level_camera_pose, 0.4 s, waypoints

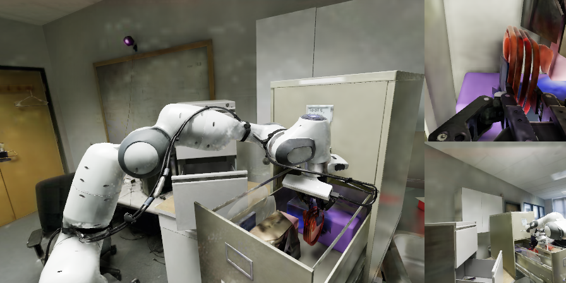R 332 421 635, 15 98 15, -68 -1 74, 24. Camera 744, -1 23 97, 100 6 0
R583605409515598515432499574024

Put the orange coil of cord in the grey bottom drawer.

R575580401515598514432499574000
